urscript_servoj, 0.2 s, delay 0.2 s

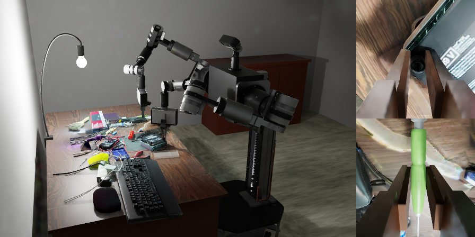R joints 29 62 -36 -94 116 69 -120, 437 -378 80, 0 0 -100, 11 99 0, 11. L joints -22 110 15 -74 -116 76 -149, 406 -30 61, 2 0 -100, 88 -48 1, 11. Camera 947 1676 824, -32 -88 -34, -94 34 0
servoj([0.5106, 1.0896, -0.6289, -1.6427, 2.0245, 1.2004, -2.0988]) # right
rq_move(216) # right
servoj([-0.3887, 1.9202, 0.2623, -1.2941, -2.0269, 1.3195, -2.6029]) # left
rq_move(217) # left

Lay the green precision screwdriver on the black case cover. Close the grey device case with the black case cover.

rq_move(238) # right
servoj([-0.3838, 1.9229, 0.2656, -1.2914, -2.0248, 1.3168, -2.6013]) # left
rq_move(255) # left
